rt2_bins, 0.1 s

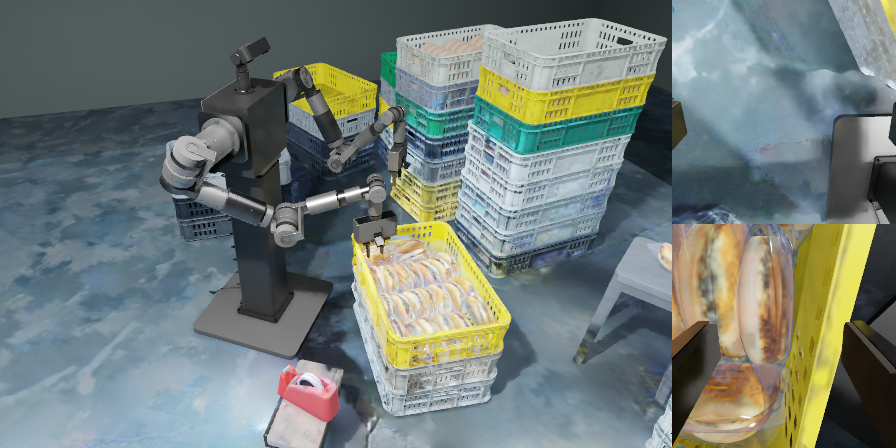R 500 -32 477, 4 1 -100, -77 -64 -4, 46. L 463 413 546, 4 -3 -100, -1 -100 3, 80. Camera 875 -1473 1618, -28 77 -56, 94 34 0

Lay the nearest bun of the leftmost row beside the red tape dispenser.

0 130 132 124 129 129 126 109 128 128 128 128 128 128 0
